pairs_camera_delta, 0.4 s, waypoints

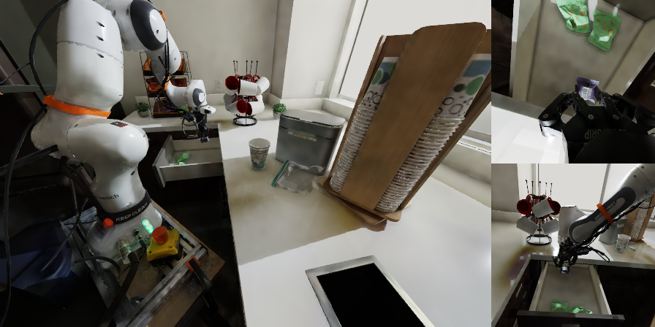R -269 -160 1041, 1 86 52, -52 -44 73, 41. Camera 412, 1 -84 -55

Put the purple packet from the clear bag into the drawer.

position x=+14 y=+66 z=+73 rotation rx=+1.2 ry=-0.2 rz=+0.6 grip=-15
